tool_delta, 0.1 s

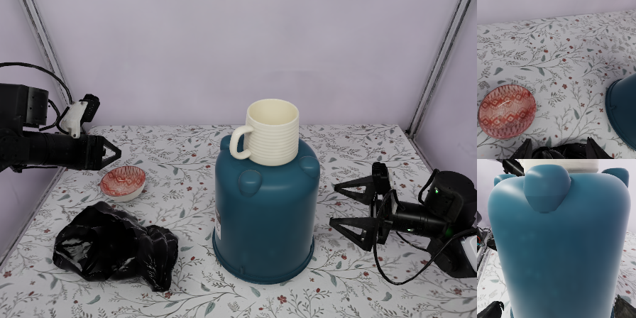R 191 475 424, -95 4 31, 32 2 95, 94. L -284 424 531, 45 60 66, 89 -21 -41, 45. Camera 651, -1 64 77, 100 1 0

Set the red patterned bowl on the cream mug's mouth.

R500500500500500500500 L488468515498503496501
